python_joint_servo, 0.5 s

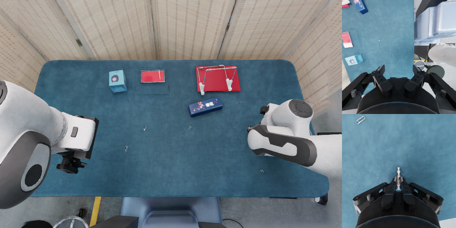R joints -35 25 17 -135 -19 157 -32, 488 -384 27, 0 0 -100, -26 -97 0, 10. L joints 1 -41 -1 -154 -1 113 46, 331 245 321, 1 -1 -100, -100 1 -1, 85. Camera 233 -13 866, 38 3 -92, 7 -100 0
right.servo_j([-0.619, 0.435, 0.305, -2.348, -0.335, 2.747, -0.552])
right.gripper.move(0.010)
left.servo_j([0.009, -0.720, -0.019, -2.680, -0.020, 1.971, 0.799])
left.gripper.move(0.085)

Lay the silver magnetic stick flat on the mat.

right.servo_j([-0.618, 0.439, 0.305, -2.342, -0.341, 2.744, -0.542])
right.gripper.move(0.003)
